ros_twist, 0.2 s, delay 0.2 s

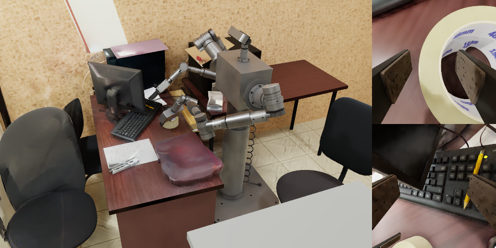R 365 -450 133, 77 -1 -64, -36 -83 -43, 78. L 328 -282 31, 23 -51 -83, -91 -42 0, 50. Camera 815 1476 1264, -28 -78 -56, -94 34 0

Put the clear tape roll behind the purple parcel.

right_twist: {linear: {x: 0.000, y: 0.000, z: 0.000}, angular: {x: 0.00, y: 0.00, z: 0.00}}
right_gripper: {position: 0.078}
left_twist: {linear: {x: 0.005, y: -0.003, z: -0.008}, angular: {x: 0.00, y: 0.00, z: 0.00}}
left_gripper: {position: 0.050}
